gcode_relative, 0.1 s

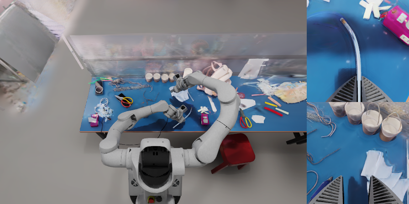R 625 -165 159, 35 21 -91, 52 -86 0, 49. L 406 -250 22, 17 -43 -89, -76 -63 16, 6. Camera -125 -2 1328, 48 1 -88, 0 -100 -1

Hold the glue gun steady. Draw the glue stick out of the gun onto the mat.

T1 G91 G1 X0.0 Y0.0 Z0.0 A0.0 B0.0 C0.0 S49.6
T2 G91 G1 X-0.6 Y-0.4 Z0.2 A0.0 B0.1 C-0.1 S0.0
